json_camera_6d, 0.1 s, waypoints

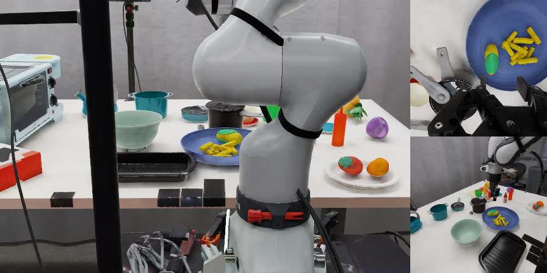R 66 -121 1412, 0 95 30, -65 23 -72, 53. Camera 480, 0 -95 -31
{"arm": {"position": [0.066, -0.121, 1.412], "rotation": [0.758, 0.197, -0.622, -0.652, 0.225, -0.724], "gripper": 0.053}}

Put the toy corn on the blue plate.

{"done": true}
